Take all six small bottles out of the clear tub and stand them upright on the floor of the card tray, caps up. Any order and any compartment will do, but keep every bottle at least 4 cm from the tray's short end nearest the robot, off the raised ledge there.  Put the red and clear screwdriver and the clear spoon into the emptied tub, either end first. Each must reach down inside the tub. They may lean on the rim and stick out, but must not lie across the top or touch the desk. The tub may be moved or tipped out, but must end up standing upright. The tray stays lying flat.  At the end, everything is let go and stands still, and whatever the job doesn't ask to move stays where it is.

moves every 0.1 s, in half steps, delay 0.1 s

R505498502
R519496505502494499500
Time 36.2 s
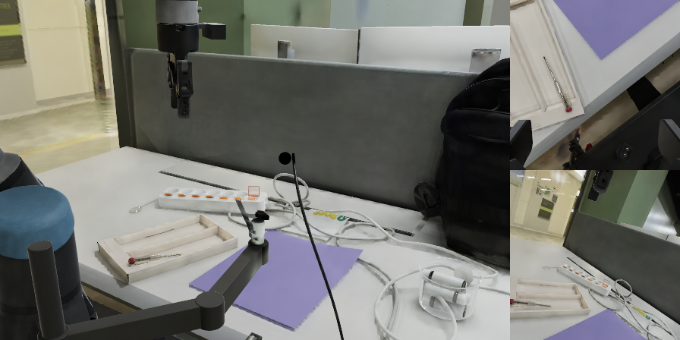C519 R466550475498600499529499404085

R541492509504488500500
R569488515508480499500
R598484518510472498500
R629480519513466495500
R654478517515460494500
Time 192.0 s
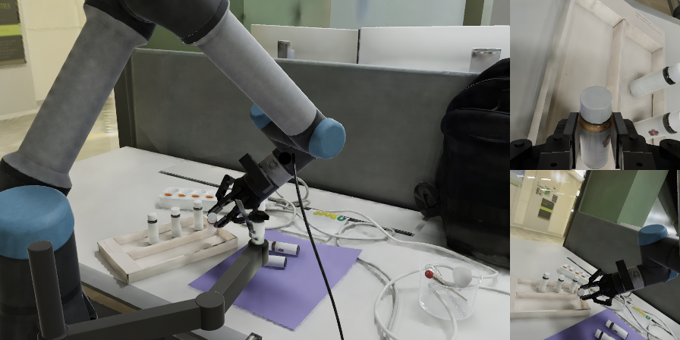C519 R476619508423564492446442561022

R412486469428554510490
R416486469431550511490
R421486470435546509490
R428486471438542508490
R433488473443536508490
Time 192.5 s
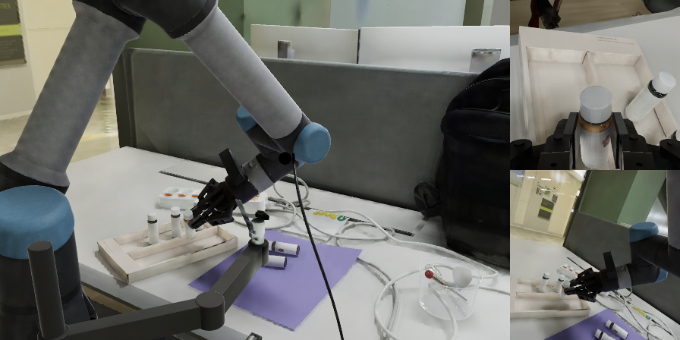C519 R464617503418556492469468590022

R441488477448532506490
R449490480455528506490
R456490483461524505490
R464492487469518504490
R472494490478514505490
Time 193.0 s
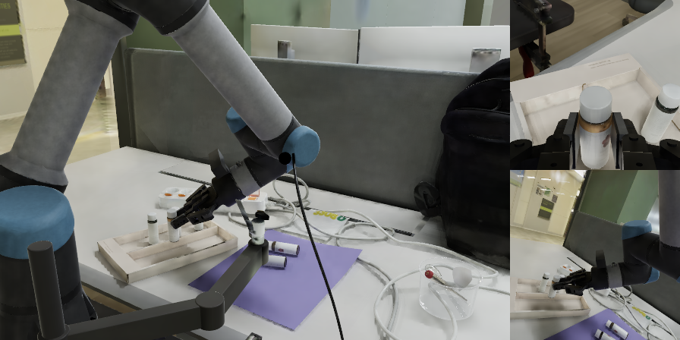C519 R455616500415551491487495599022

R482496492486508503490
R488496496492506501490
R492498497
R495498498
R496498500
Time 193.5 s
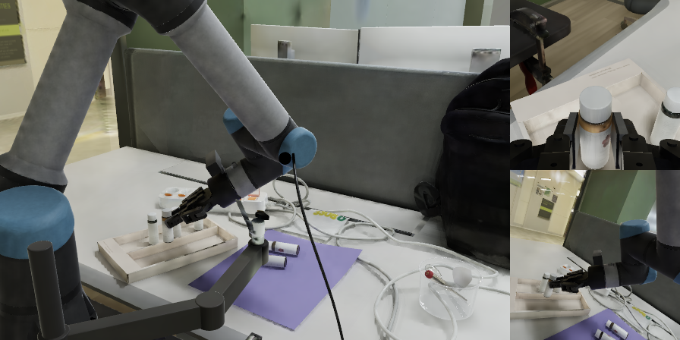C519 R453615499414550491490500600022

hold
hold
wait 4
R500512500
R500524500
R500536500
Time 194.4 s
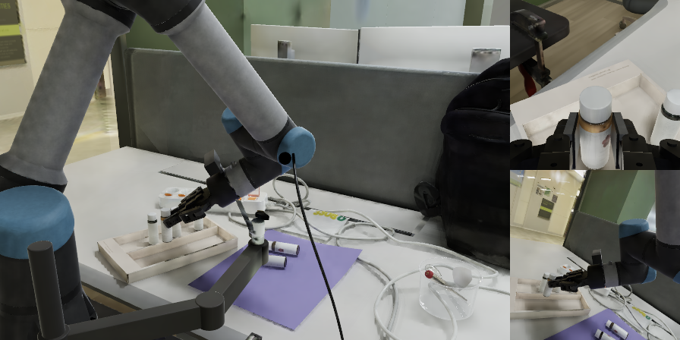C519 R453615499414550492491501600022

R499546498
R499550498
R499548498
R499542498
R499534498
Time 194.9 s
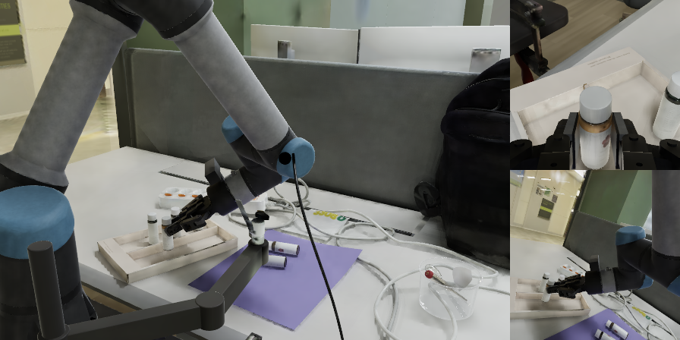C519 R453621499414551492491500600022

R499526498
R499520498
R498514496501500502521
R498510496501500502521
R498508496501500502521
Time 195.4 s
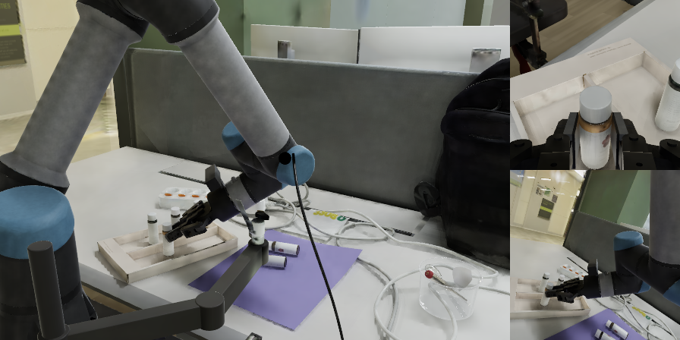C519 R453624499414551492491500600022

R499506498501500502521
R508498499499500503515
R517490499
R527480502
R533474502
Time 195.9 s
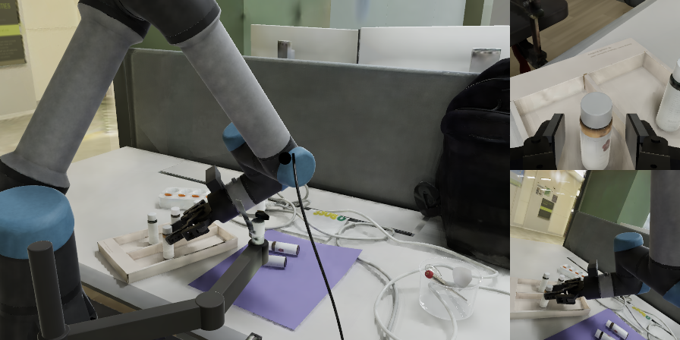C519 R453624499414550492491500600042

R531476502
R529472503499502483500
R527470502497504467500
R525466503497508450500
R525464503495510440500
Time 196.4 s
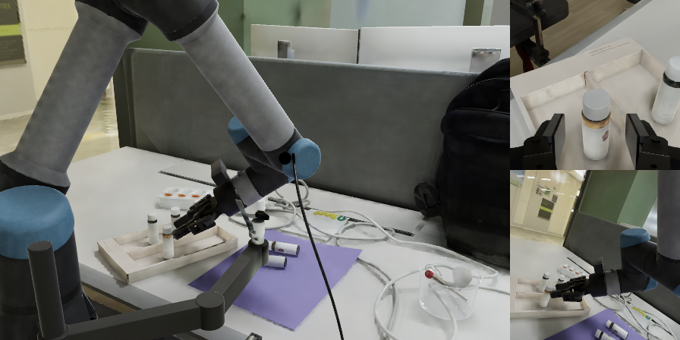C519 R457621499416554492491501600042

R522462502495512435500
R522462502496512432500
R522462502495512431500
R522462502495512431500
R523460504495512431500
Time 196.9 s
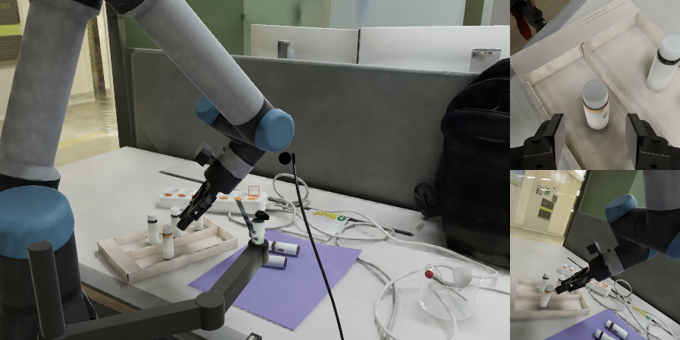C519 R461616499437578495498505600042

R523460504495512431500
R517468504496508448500
R512476502498506464500
R507484501500504478500
R503490501500502489500
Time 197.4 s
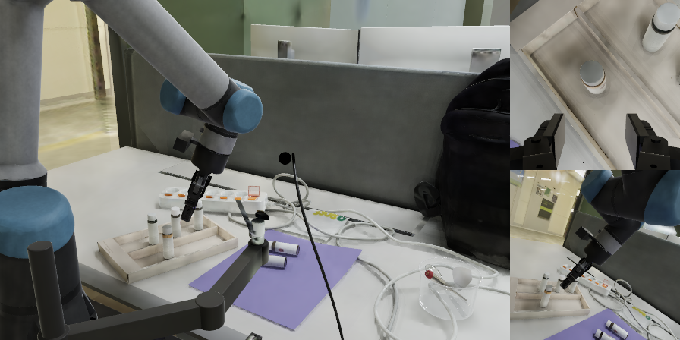C519 R464612500463593495505507600042

R502494499500500494500
R500496500
hold
hold
R504502500499500498500
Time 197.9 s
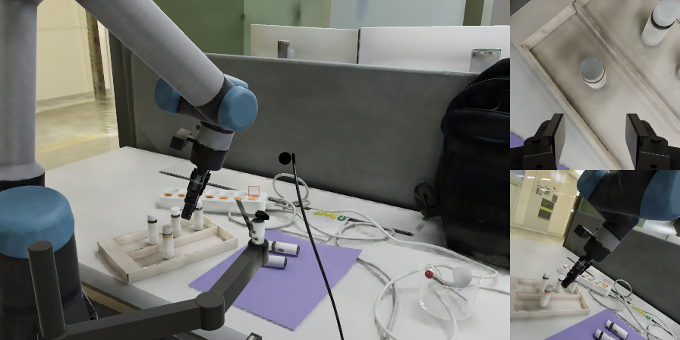C519 R464611500467594495505507600042

R515512500499500492500
R533528497498500484500
R554544495495500472500
R575560493495500461500
R593568490492502449500
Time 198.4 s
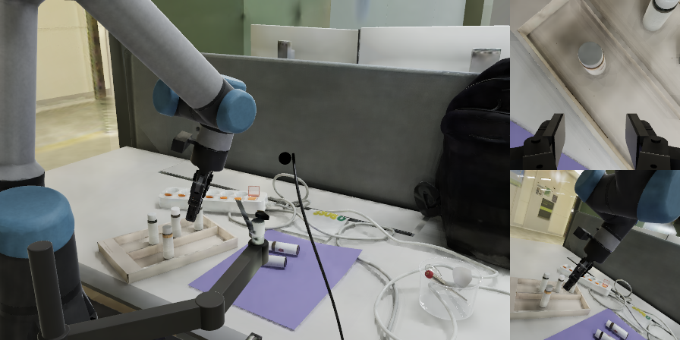C519 R467613500473596494506508600042

R608572488491504441500
R616568487492506434500
R619558486493510429500
R618546482496512426500
R611532481496514428500
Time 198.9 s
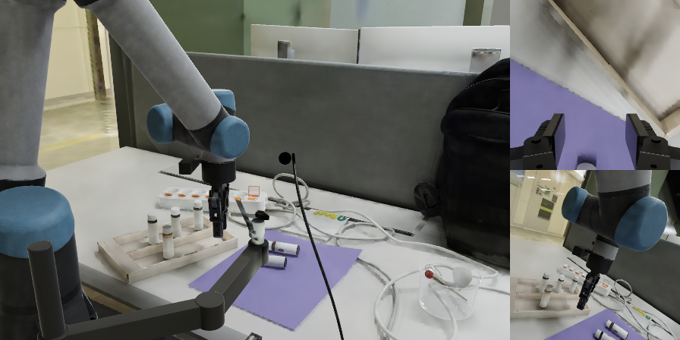C519 R485623498508599490512509599042

R600518476500516431500
R587508475500516437500
R572500475501516444500
R556496477501514454500
R538496482502510467500
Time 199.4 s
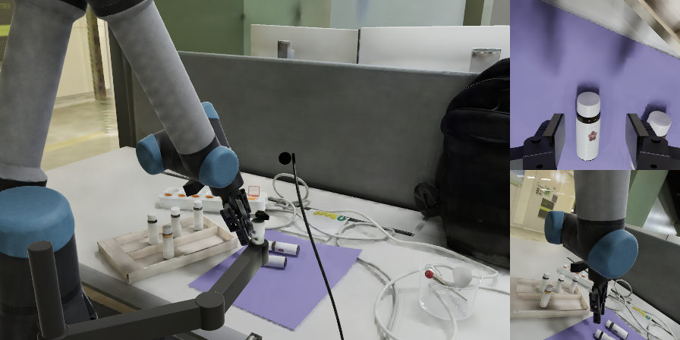C519 R498624495538592489521503598042

R523500486500506478500
R511502491500504489500
R504506494
R501508497
R501508497
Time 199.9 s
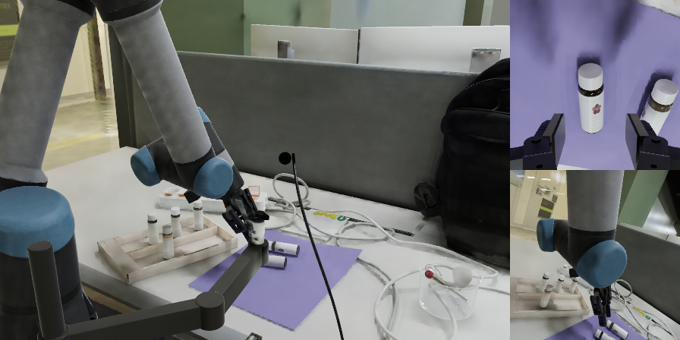C519 R502623494549587488524500597042

R499508498
R499506498
hold
hold
hold
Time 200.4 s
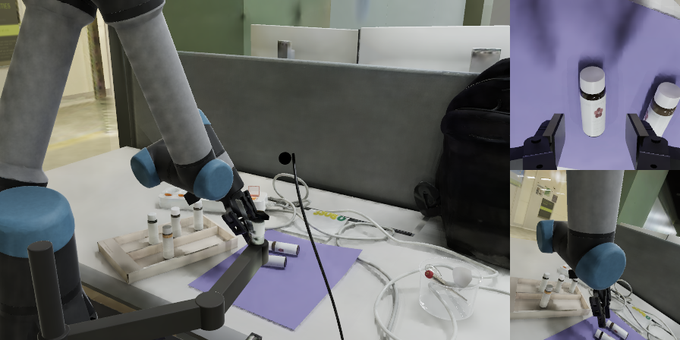C519 R502624493548587487525500597042

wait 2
R504510498
R507522495500498500500
R508532493
R506528493
R510532494
R513534495
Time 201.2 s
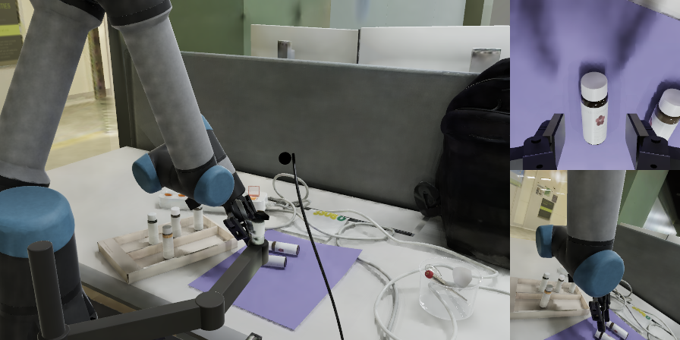C519 R503627493548587488524500597042

R517538495
R521540494
R522536495
R520530496502498499494
R516524498502498499494
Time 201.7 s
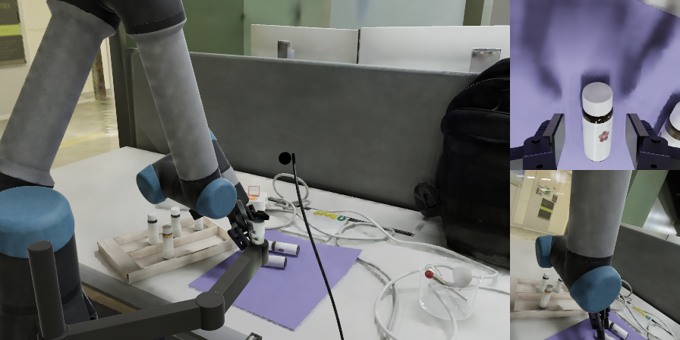C519 R505633492548587488524501597042

R513516499502498499460
R509510501501500497460
R505506502499500498463
R505502502499500498464
R503500503500500500476
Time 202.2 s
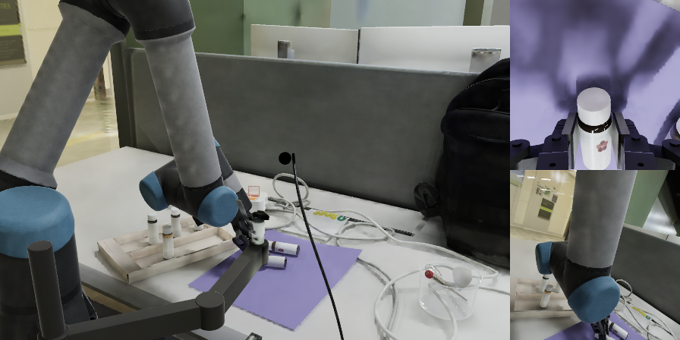C519 R507635491548587488523500597023

R503500501500500500479
R501488502500500500479
R501474502500500500479
R501468502
R501462502506502515490
R499460503510502530490
